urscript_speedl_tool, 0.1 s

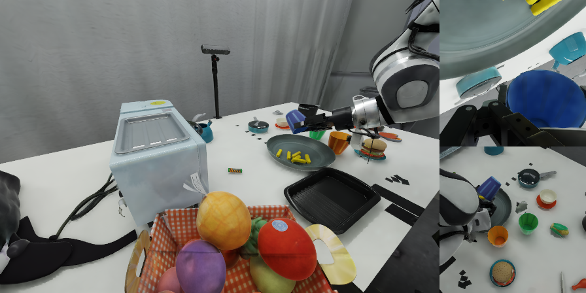R 305 248 549, -73 45 51, -68 -48 -56, 72. Camera 361, -1 51 86, 100 2 0

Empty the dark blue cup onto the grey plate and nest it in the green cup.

speedl(in_tool([0.000, 0.000, 0.000, 0.04, 0.00, 0.01]), a=5)
rq_move(158)
